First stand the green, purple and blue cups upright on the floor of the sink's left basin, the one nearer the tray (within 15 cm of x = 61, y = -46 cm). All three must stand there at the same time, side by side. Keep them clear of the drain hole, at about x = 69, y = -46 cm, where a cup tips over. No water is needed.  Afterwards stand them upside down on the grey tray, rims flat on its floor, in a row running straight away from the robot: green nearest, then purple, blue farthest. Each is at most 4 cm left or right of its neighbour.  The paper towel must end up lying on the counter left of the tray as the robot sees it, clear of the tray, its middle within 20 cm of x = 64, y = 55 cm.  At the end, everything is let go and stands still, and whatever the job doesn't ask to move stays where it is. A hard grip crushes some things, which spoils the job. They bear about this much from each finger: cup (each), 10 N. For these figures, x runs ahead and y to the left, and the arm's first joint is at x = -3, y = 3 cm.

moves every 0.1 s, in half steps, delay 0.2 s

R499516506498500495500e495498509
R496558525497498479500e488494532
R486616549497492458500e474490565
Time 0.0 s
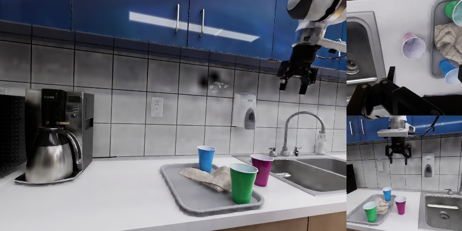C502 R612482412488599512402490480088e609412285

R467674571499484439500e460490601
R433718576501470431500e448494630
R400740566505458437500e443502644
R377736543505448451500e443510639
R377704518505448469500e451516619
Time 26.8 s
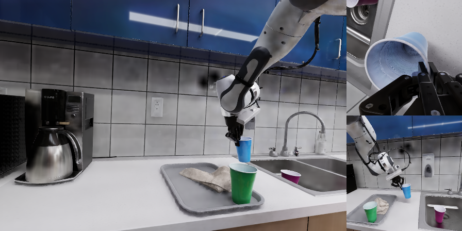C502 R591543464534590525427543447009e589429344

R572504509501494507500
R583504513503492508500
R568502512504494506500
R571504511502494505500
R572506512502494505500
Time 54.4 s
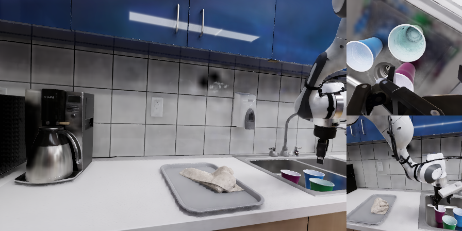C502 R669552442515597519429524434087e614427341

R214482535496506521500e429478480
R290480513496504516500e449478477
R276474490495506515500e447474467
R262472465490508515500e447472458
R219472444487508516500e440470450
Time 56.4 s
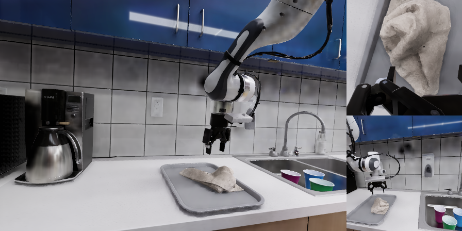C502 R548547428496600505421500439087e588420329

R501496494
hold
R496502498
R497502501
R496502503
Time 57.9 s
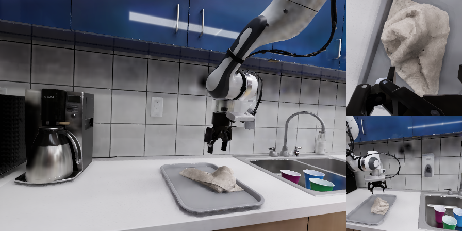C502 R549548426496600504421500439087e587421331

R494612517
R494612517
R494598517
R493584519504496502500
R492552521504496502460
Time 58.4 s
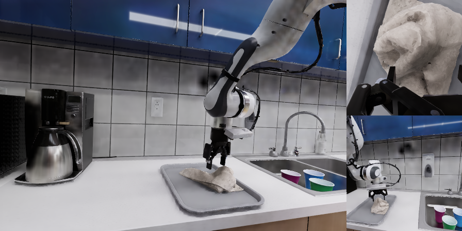C502 R548565426497600504421500439087e585425338

R494528521504496502460
R494512521504496502460
R495512513504496502460
R495516506502496501460
R496518503502496501460
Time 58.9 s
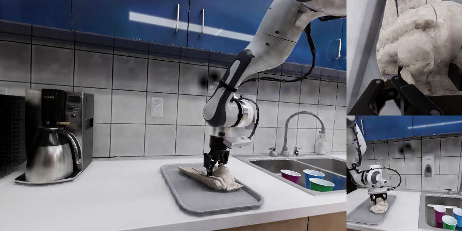C502 R548570428496600505421500439062e583428342

R496518503502496501460
R496516503502496501460
R498512504
R498510504
R499508502
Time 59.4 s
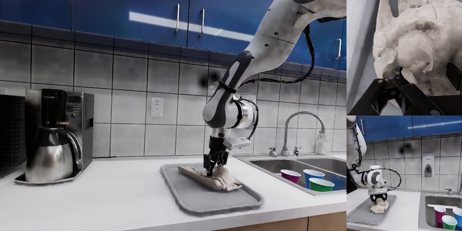C502 R548571428496600505422500437061e583429343

R499506502
R499480502
R499452502
R499418502
R500384500
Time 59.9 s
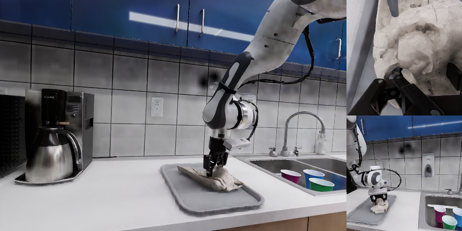C502 R547571429496600506422500437061e583428341

R503360495
R505346491
R507378486
R508416484
R509452482
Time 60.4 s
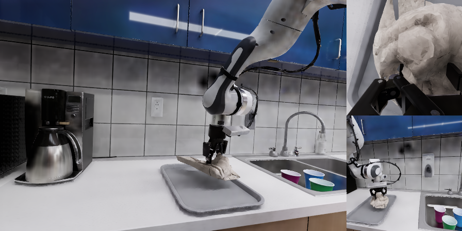C502 R546553431495600507423501437061e585424336

R509472482
R509478482
R508478484
R507476486
R507478490
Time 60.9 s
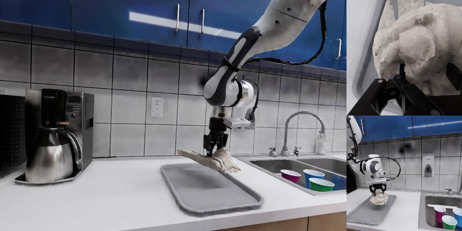C502 R547551430495600506423500437061e587422333

R505484494
R504492496
R504500497
R503504499
R499506502
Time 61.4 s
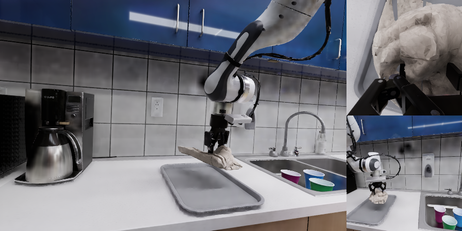C502 R548548428496600506423500437061e587420330

R496504503
R496502504
R496502504
R496502504
R496502504
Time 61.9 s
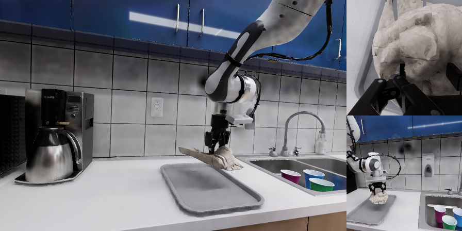C502 R548548428496600505422500437061e588420330

R496502504
R496502504
R497502505
R497502505
R499502506
R499502506
R468504502500506500490
R438504498500510500490
R424504495502512501490
R413504494502512501490
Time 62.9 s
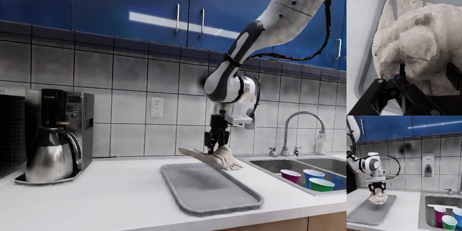C502 R543548427496600505420500440061e586421331

R411504495501514498490
R408504496501516498490
R431504499501512498490
R429504498501512498490
R428504497501512498490
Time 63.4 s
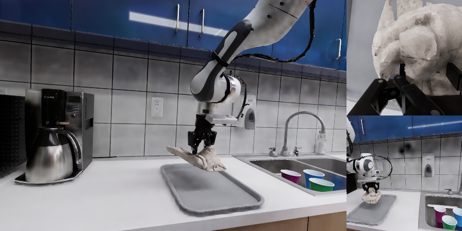C502 R528549425495600507415499447061e581423332

R417502496501514498490
R431502494499510497490
R428504495500512496490
R427504494498512495490
R419502493498514495490
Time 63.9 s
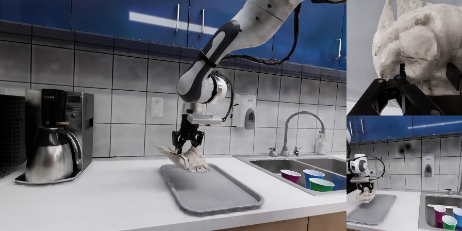C502 R512549424494599508411499455061e575426333

R434502494497512496490
R431502494498512495490
R428502495498514495490
R420502495498514495490
R435502496498512495490
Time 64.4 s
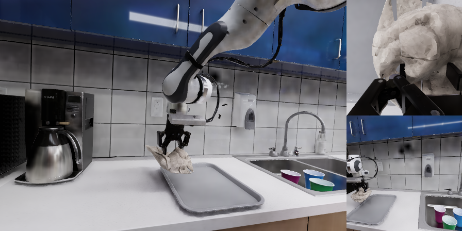C502 R497549422495599509407498463061e569429335

R432504497498512495490
R429504498498514495490
R420504498498514495490
R437502500499512493490
R435508501501512494490
